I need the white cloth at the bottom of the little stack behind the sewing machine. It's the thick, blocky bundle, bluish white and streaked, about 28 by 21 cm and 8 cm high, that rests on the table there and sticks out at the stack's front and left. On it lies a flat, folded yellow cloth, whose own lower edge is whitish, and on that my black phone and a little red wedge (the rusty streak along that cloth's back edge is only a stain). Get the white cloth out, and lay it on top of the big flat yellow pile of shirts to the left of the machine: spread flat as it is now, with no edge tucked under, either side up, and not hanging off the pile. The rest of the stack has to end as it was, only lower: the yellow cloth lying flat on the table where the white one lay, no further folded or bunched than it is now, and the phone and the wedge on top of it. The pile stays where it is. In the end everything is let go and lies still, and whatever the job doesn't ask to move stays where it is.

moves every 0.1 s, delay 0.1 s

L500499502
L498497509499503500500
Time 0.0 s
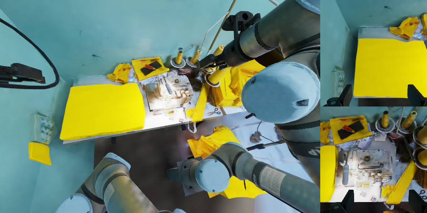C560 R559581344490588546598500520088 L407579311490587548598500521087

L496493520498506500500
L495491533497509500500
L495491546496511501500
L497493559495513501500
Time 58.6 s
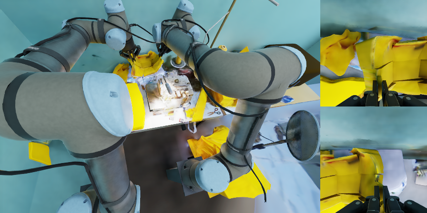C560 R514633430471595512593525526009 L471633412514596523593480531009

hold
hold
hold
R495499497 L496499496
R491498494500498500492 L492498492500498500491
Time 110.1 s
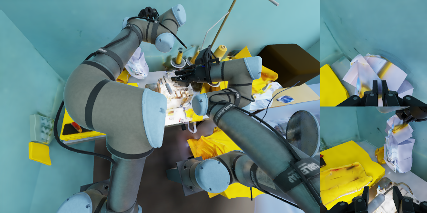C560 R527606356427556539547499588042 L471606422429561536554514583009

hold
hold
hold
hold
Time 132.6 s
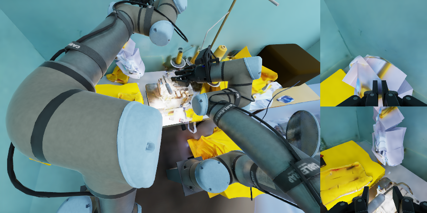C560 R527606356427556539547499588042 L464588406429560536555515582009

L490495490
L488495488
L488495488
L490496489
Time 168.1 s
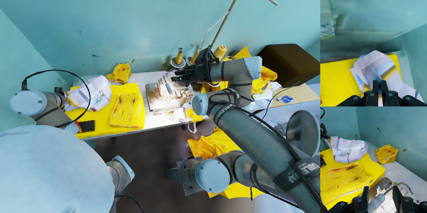C560 R527606356427556539547499588042 L384646337465577553501444583009

L501504498502501499491
L501503498502500499491
L502504498502500498491
L502504498502500498491
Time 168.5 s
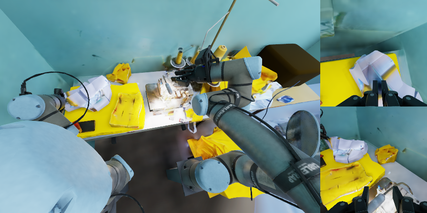C560 R527606356427556539547499588042 L384647337466576555501441581009

L502504498502501498491
L501504498503501498491
L501504498502501498491
L502504498502500499491
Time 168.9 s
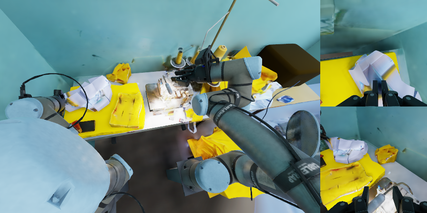C560 R527606356427556539547499588042 L384647336468575558500438579009

L502503499
L501502500
hold
hold
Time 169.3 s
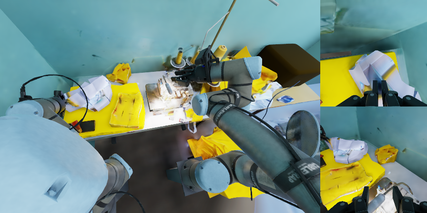C560 R527606356427556539547499588042 L384648336468574559500438578009

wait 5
L500500500500500500519
L500500500500500500519
L500500500500500500519
L500500500500500500509
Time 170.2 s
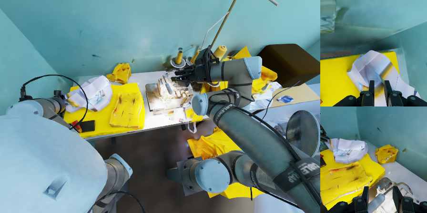C560 R527606356427556539547499588042 L384648336469574559500438578028

hold
hold
hold
hold
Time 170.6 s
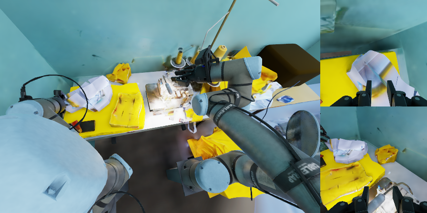C560 R527606356427556539547499588042 L384648336469574559500438578028

hold
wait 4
L502495496
L503491493
L505487491
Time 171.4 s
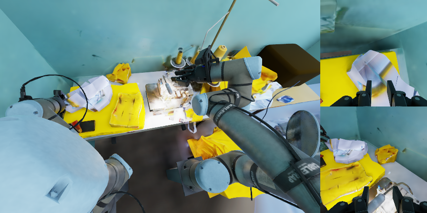C560 R527606356427556539547499588042 L385646335469574559500438578028

L504491493
L504490493
L504490492
L505487491
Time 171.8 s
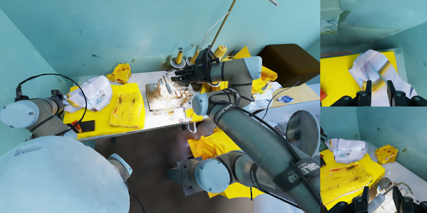C560 R527606356427556539547499588042 L386643332469574559500438578028

L503491493
L501496496
hold
hold
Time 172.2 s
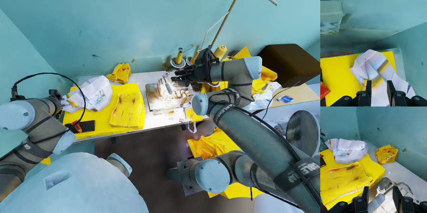C560 R527606356427556539547499588042 L387640331469574559500438578028

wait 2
R495502501498499499500 L506500498499501500505
R490504502497499498500 L512499496498502499505
R486505503497498497500 L517499494497502499505
R487505503497498496500 L516499494496502499500
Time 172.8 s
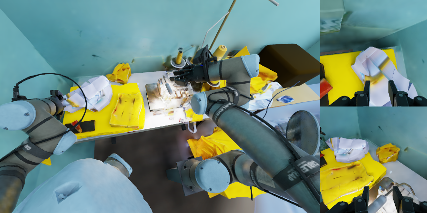C560 R525607356428559537546501589042 L390640329470576558501439580033

R487505503497498496500 L516499495496502500500
R487505504497499496500 L516498495497502500500
R487505504497499497500 L516498495497503500500
R487505504497498497500 L516499494497502500500
